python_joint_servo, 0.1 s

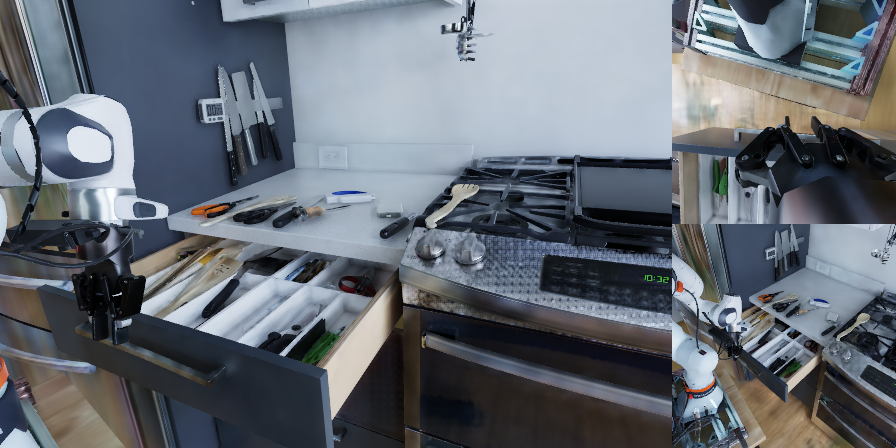R joints 27 -23 8 -174 3 135 14, 182 118 -21, -24 -18 -95, -30 95 -10, 43. Camera 39 -502 318, 68 65 -33, 68 -73 -6
arm.servo_j([0.470, -0.404, 0.147, -3.037, 0.057, 2.363, 0.246])
arm.gripper.move(0.043)

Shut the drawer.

arm.servo_j([0.472, -0.252, 0.173, -3.028, 0.063, 2.510, 0.307])
